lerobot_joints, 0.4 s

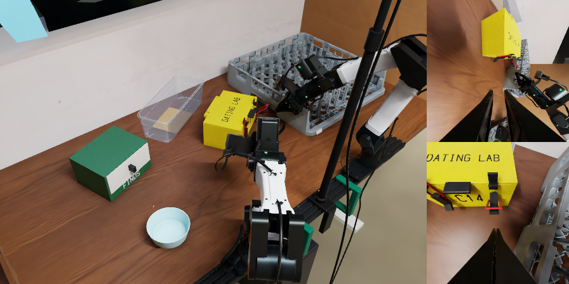R joints 9 75 35 -8 -14 -16, 328 -167 100, 61 32 -73, 48 -88 1, 0. L joints -45 32 20 -20 -4 -83, 195 83 157, 67 -52 -52, 28 -47 84, 17. Camera -356 698 881, 58 -48 -66, -63 -77 0
{"right_j1.pos": 8.9, "right_j2.pos": 75.1, "right_j3.pos": 34.7, "right_j4.pos": -7.8, "right_j5.pos": -14.2, "right_j6.pos": -16.3, "right_grip.pos": 0, "left_j1.pos": -44.6, "left_j2.pos": 32.1, "left_j3.pos": 19.5, "left_j4.pos": -19.7, "left_j5.pos": -4.4, "left_j6.pos": -83.3, "left_grip.pos": 18}

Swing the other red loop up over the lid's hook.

{"right_j1.pos": 8.5, "right_j2.pos": 75.5, "right_j3.pos": 36.4, "right_j4.pos": -8.0, "right_j5.pos": -16.6, "right_j6.pos": -17.5, "right_grip.pos": 0, "left_j1.pos": -44.6, "left_j2.pos": 32.1, "left_j3.pos": 19.5, "left_j4.pos": -19.7, "left_j5.pos": -4.4, "left_j6.pos": -83.3, "left_grip.pos": 18}
